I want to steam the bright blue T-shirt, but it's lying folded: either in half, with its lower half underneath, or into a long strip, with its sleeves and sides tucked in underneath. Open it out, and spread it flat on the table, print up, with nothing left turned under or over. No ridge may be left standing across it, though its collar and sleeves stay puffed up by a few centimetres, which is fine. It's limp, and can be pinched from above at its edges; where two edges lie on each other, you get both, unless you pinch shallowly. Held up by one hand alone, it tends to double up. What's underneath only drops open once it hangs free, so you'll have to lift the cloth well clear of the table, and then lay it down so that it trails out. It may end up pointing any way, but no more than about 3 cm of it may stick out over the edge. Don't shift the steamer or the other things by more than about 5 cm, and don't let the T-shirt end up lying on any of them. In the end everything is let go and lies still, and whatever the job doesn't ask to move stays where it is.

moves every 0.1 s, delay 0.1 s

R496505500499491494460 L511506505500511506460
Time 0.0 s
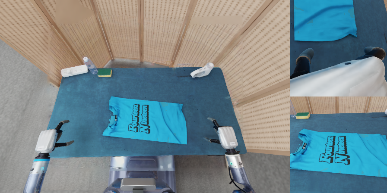C568 R589673268451575545518458589102e609602196 L391668263547578542472468590101e371592195

R492510501498482488460 L523512510500523512460
R491511502498479486485 L528514511500527514482
R490511501498479486500 L527514511500527514500
R490512501498479486500 L527515511500527514500
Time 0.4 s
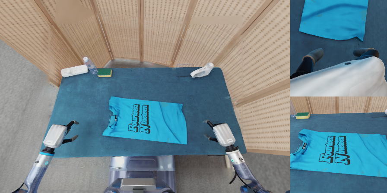C568 R586677269456585530485460591061e608601202 L401673267544586526512466593058e372592203

R490512501497479486500 L527515512501527514500
R490512501497479485500 L528515511501527514500
R491512501498479485500 L528514511500528514500
R491512501498479486500 L527514512500528514500
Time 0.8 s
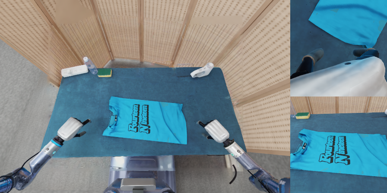C568 R582682269468593515451470582061e607599211 L413679272533594511553472580058e375592216

R491512500497479486500 L526514512500527514500
R491511501497479486500 L527515511500527514500
R491511501498479486500 L527514512501527514500
R490513501498480487500 L528516512501525513500
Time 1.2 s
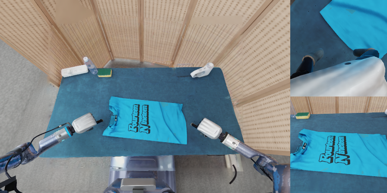C568 R578687270484599504424485564061e603596221 L424685277516599502584485552058e382591230

R489515501498481487500 L529518512501524513500
R486519502499485490500 L529523511500519510500
R484523501499489493500 L528527512500514507500
R485531500499494496500 L524535509500508505500
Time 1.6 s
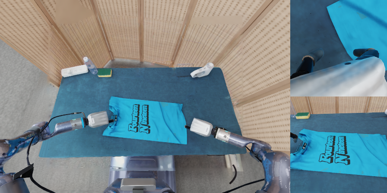C568 R573694270498600501411498546061e599597228 L435694282502600500596498527058e392595241

R486535501499498498500 L521538507500504502500
R491522499 L512524502
R496507500 L506508499
hold
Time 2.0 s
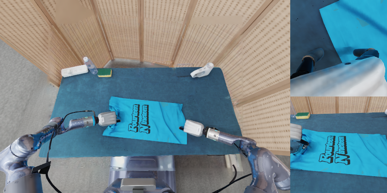C568 R569703270500600500410501544061e596604230 L441703284500600500597500524058e397603244

hold
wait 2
R500503500
R500506500
R499506500
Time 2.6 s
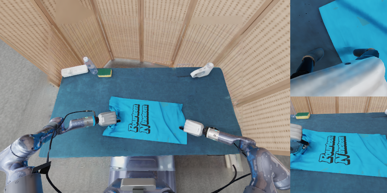C568 R569705271501600500410501544061e596605230 L441703284500600500597500524058e397603244

R498504500
R498504500
R499506499
R499505499
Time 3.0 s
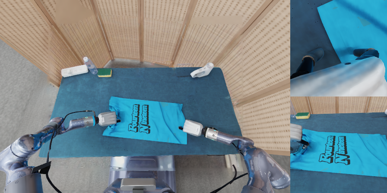C568 R569707271501600500410501544061e595608229 L441703284500600500597500524058e397603244

R499505499
R499506500
R499504499
R499504499
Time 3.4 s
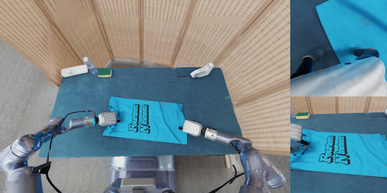C568 R569709271500600500410501544061e594611229 L441703284500600500597500524058e397603244

R500506499
R499505498
R499505498
R499506499
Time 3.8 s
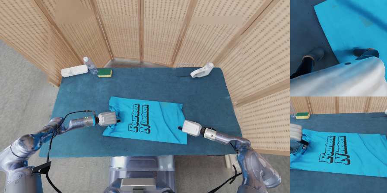C568 R569711271500600500411500545061e594613228 L441703284500600500597500524058e397603244

R499505498
R499505497
R500500500
R500500500
